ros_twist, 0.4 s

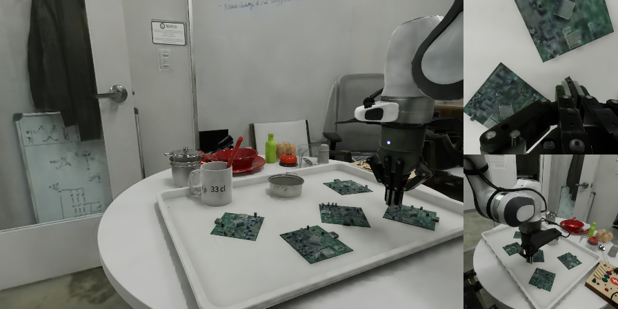R 423 -54 64, 1 -2 -100, -100 4 -1, 2. Camera 129 497 305, 84 -47 -25, -49 -87 -2

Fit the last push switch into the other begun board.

twist: {linear: {x: 0.048, y: -0.047, z: -0.013}, angular: {x: 0.00, y: -0.01, z: -0.17}}
gripper: {position: 0.000}
